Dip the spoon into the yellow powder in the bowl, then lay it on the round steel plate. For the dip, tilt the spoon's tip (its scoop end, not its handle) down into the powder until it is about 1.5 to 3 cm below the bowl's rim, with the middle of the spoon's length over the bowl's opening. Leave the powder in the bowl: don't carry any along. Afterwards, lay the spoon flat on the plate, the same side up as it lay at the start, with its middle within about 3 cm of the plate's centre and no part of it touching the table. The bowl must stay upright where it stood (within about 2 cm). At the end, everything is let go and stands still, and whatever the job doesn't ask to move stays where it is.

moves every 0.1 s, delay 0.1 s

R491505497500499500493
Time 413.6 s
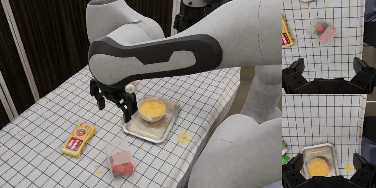C541 R552641494498600498583500445085e650555429 L483641390500600499582499443085e581555325

R483510495500499500493
R464521489499497500488
R448531484498496500493
R432543478497495500488
R421552475497495499493
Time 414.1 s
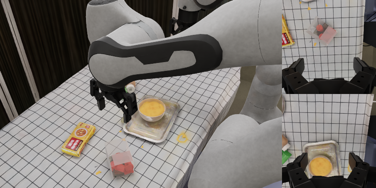C541 R544645492497600499585502448070e645553432 L483641390500600499582499443085e581555325

R415558475497495499488
R412561475496495498493
R412565476496495498488
R413567477495495498492
R417573478495495499488
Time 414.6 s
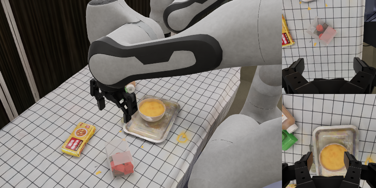C541 R516663482496600498590502456052e619548446 L483641390500600499582499443085e581555325

R421578479496495499493
R434578484497496499488
R446577488498496499492
R461568494499497499488
R472560497499498499493
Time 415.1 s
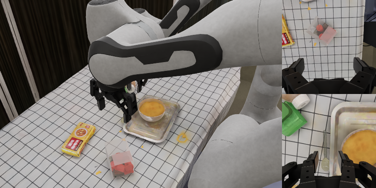C541 R494688475497600494593500462034e588554458 L483641390500600499582499443085e581555325

R481547499500499500495
R487538500
R491528501
R493521501
R494515501
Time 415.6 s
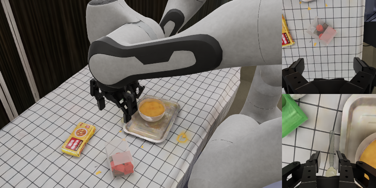C541 R490703474498600492593499464028e575562464 L483641390500600499582499443085e581555325

R495512501
R495509501
R496508501
R496507501
R496507501
R496507501
R496507501
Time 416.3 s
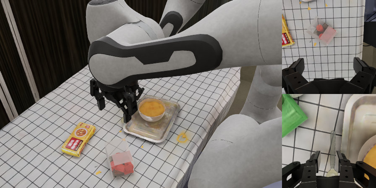C541 R489705474497600492593500464028e574563464 L483641390500600499582499443085e581555325

R497507501
R498505501
R498503501
hold
hold
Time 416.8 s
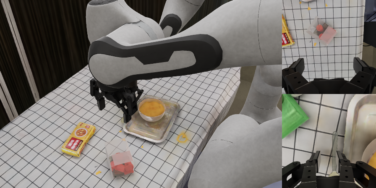C541 R488707474497600493593500464028e572564464 L483641390500600499582499443085e581555325

hold
R501498500
R502499500
R502499500
R502499500
R502499500
R502499500
R502499500
R502499500
R502499500
R502499500
R502499500
R502499499
R502499499
R501502500
R500504500
R500505500
R499508500
R499511500
R498511500
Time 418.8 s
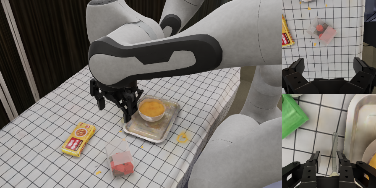C541 R488707474498600493593500464028e572565464 L483641390500600499582499443085e581555325

R497512500
R496513500
R496513500
R496513500
R495513500
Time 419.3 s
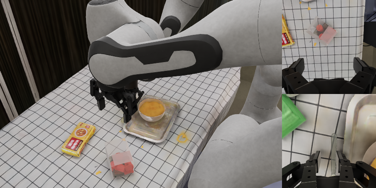C541 R489710474498600493593499464028e571565465 L483641390500600499582499443085e581555325

R495513500
R500500500
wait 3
R500502500
R499504500
R496504501
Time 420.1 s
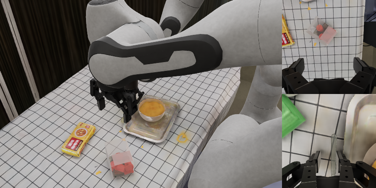C541 R489710474498600493593500464028e571566465 L483641390500600499582499443085e581555325

R493505503
R490505504
R486505506
R483505506
R482505506
R483504504
R486502503
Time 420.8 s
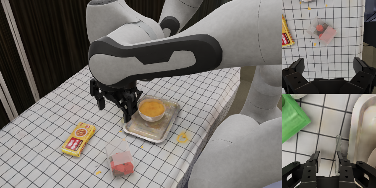C541 R487710476496600494593501463028e570566465 L483641390500600499582499443085e581555325

R489500502
R493497501
R497498499499499497500
R501498498499499497500
R504498497499499497500
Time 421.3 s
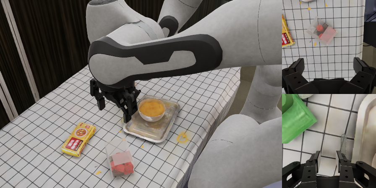C541 R485709476495600494593502463028e570566465 L483641390500600499582499443085e581555325

R504498497499499497500
R506497496
R509497495
R508497495
R507497495
R505497496
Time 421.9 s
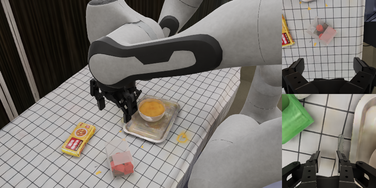C541 R486709476496600494593501463028e570566465 L483641390500600499582499443085e581555325

R503497496
R503497496
R502497496
R502498497
R501498498
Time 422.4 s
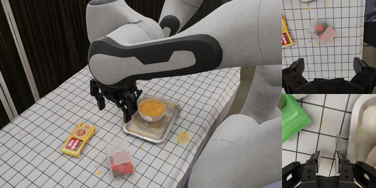C541 R487708476497600494593500464028e571566465 L483641390500600499582499443085e581555325

hold
hold
hold
hold
hold
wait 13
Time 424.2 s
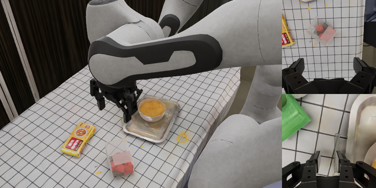C541 R487708475498600493593499464028e571565465 L483641390500600499582499443085e581555325

hold
R498504500
R497506500
R498508500
R498509500
R498509500
R498508501
R497508501
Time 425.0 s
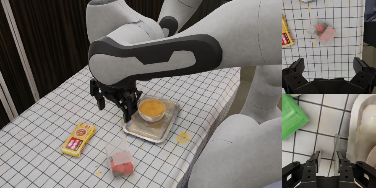C541 R488710475499600492593498464028e570567465 L483641390500600499582499443085e581555325

R497507501
R497507501
R497507502
R497509502
R497511501
R500500500500500500500
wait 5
R500502500
R500502500
R500502500
R500502500
R500502500
hold
hold
hold
R500512499
R500513499
R499512500
R497511500
R495510501
R492509502
R490508504
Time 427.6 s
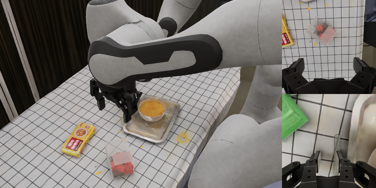C541 R487712475500600492593497464028e569568466 L483641390500600499582499443085e581555325

R488507504
R490506504
R490506505
R490506505
R491506505
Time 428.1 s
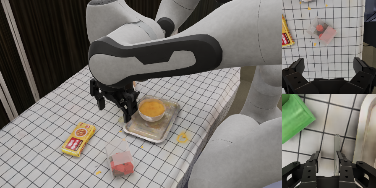C541 R484712476500600492593497464028e567569466 L483641390500600499582499443085e581555325

R492506505
R495506504
R497507504
R498507503
R499507503
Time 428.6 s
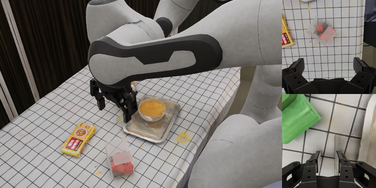C541 R482711476500600491593497464028e567570467 L483641390500600499582499443085e581555325

R500500500
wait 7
R500497500
R500494500
R500493500
R500490500
R501487500
R501487500
R503485498
R505483496501500501500
R505484496
R508485495
R512486494
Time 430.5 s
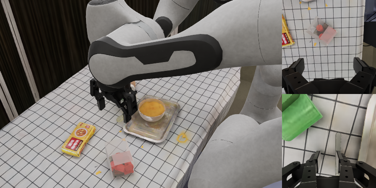C541 R482710476500600491593497464028e567569467 L483641390500600499582499443085e581555325

R512488495
R512490494502501502500
R512492494502501502500
R510492495502501503500
R507494495502501503500
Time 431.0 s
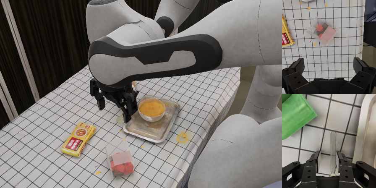C541 R484711474500600491593496464028e568569466 L483641390500600499582499443085e581555325

R505496496502501503500
R504496497502501503500
R503498497502502503500
R502500498502502503500
R502499498502502503500
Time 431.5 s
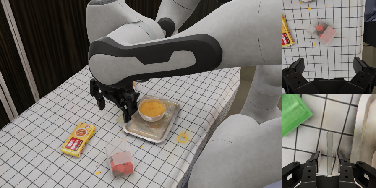C541 R485712474500600491593497465028e568569466 L483641390500600499582499443085e581555325

R501500498502502503500
R500501498502502503500
R500503498502501503500
R501505498502501502500
R501507498502501502500
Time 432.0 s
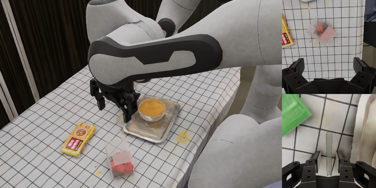C541 R485712474500600491593497465028e568569466 L483641390500600499582499443085e581555325

R501509498502501502500
R501511498502501502500
R501513498502501502500
R500500500500500500500
hold
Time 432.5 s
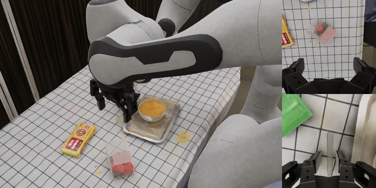C541 R485712474499600491593498464028e567569466 L483641390500600499582499443085e581555325

R500499500
hold
R501498500500500500472
R502497499500500500472
R503497499500500500475
R505498498500500500485
R505498498500500500492
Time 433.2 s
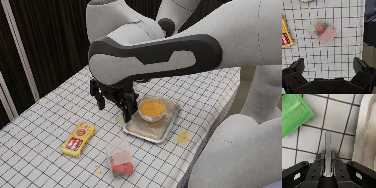C541 R485712474499600491593498464009e568569466 L483641390500600499582499443085e581555325

R505498498500500500492
R505493498500500500492
R505489498
R505477499501498499492
R505466500501496499492
R512449506506490498492
R519436512510485498492
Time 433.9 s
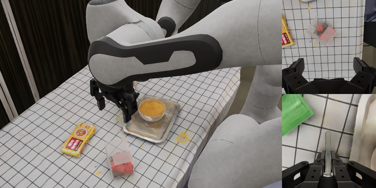C541 R485709473500600491594497467009e570567465 L483641390500600499582499443085e581555325

R536432517520482496492
R552432520528480495492
R563442516535484495492
R567450509538487497492
R561463502537492499492
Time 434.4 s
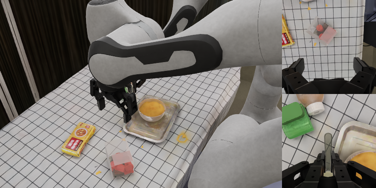C541 R495690480506598518599496489008e583557458 L483641390500600499582499443085e581555325

R554472498534494501492
R543481496530497502492
R534487495527498503492
R524492494524499503492
R516495493521499504492
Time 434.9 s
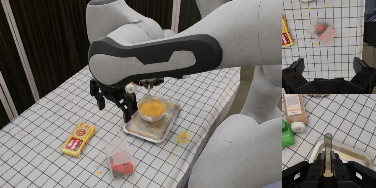C541 R512684478507584553600494496008e594551450 L483641390500600499582499443085e581555325

R510500494516500504492
R505506495511500504492
R502509497507500504492
R500509499505500504492
R499506501504500504492
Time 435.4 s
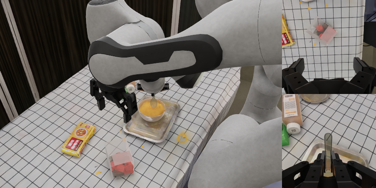C541 R516687474506576564600495496008e592552448 L483641390500600499582499443085e581555325

R497502501504500504492
R496499501504500504492
R495497500504500505492
R495496501504500505492
R495496501503499504492
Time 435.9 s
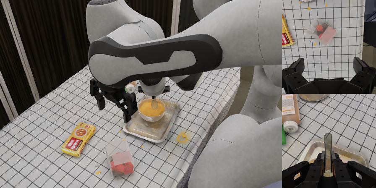C541 R517689474507576565600495495008e591553448 L483641390500600499582499443085e581555325

R495496501503499504492
R496497501503500504492
R498497501502500503492
R500498501
R501499502
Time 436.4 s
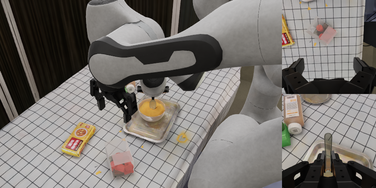C541 R515688474504575567600499496008e591553448 L483641390500600499582499443085e581555325

R502499502
R502499502
R502499501
hold
hold
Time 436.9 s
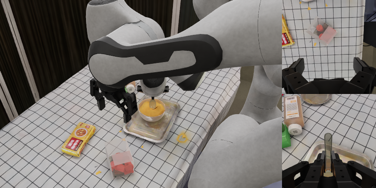C541 R515688474504574567600499496008e591552448 L483641390500600499582499443085e581555325

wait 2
R501495501
R501491503
R501484505
R501477507
R500470512
R500466516
R501466529492501499492
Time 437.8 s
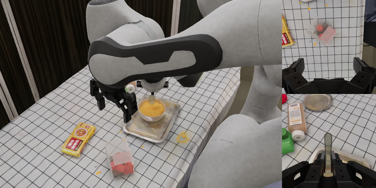C541 R514682477502573568600500496008e595551448 L483641390500600499582499443085e581555325

R502468541485502499492
R500474560477503501492
R497480573471503503492
R494490582468503505492
R490497585468503506492
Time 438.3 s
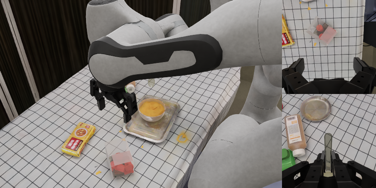C541 R515672497506585553600499492008e604549452 L483641390500600499582499443085e581555325

R484508584468503506492
R478517584469502506492
R473530584470502506492
R470540586472502507492
R470552584472502506492
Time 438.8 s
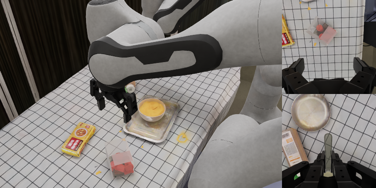C541 R515673527502599514599500485008e599552463 L483641390500600499582499443085e581555325

R472559581472502505492
R473563569473501504492
R472563559475501505492
R473559544478500506492
R474553533481501506492
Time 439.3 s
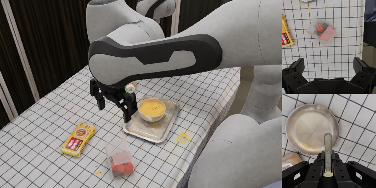C541 R513692551499598483598497480008e580567483 L483641390500600499582499443085e581555325

R476543523486500506492
R478534517491500506492
R480525512495500506492
R483518509496500505492
R485512507497500505492
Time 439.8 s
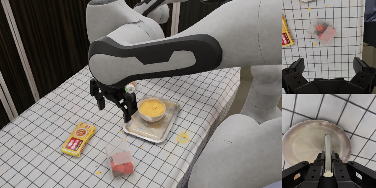C541 R511707557498596471598496480008e573581496 L483641390500600499582499443085e581555325

R487508507497500505492
R489506507498500505492
R489505507498500505492
R490504507498500506517
R490503507498500506517
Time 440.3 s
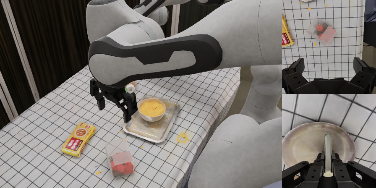C541 R510709557498595470598495480009e572583497 L483641390500600499582499443085e581555325

R490503507498500506517
R490503507498500505508
R490503506498501505500
R492503506498501504500
R494503505498500503500
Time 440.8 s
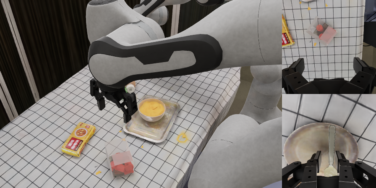C541 R508709558496595469598498480026e572584497 L483641390500600499582499443085e581555325

R497502503
hold
R499499498
R500498497
R500490498500500500504
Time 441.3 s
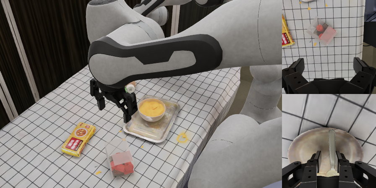C541 R507710559493594468598500480026e573586499 L483641390500600499582499443085e581555325

R501483499
R502464499501501499540
R503446498501501499540
R505429498501501499540
R507420498501501498540
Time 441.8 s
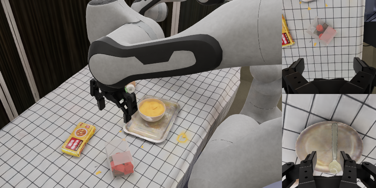C541 R505703559492594467598501481046e574583498 L483641390500600499582499443085e581555325

R509439498502502497535
R511464498502502496527
R512487498502502496518
R513502498502501495509
R513506498502501495500
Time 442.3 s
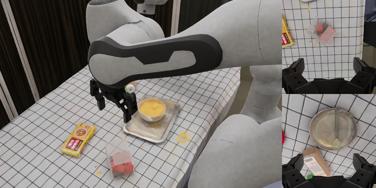C541 R504684559490594467598504481085e578575494 L483641390500600499582499443085e581555325

R513505499502501495500
R510503499502501496500
R506500500502501498500
R502498500
R500496500
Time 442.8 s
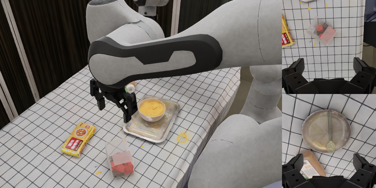C541 R507686559494594467598500481085e578575494 L483641390500600499582499443085e581555325

R499496500
R499497500
hold
hold
R500502501
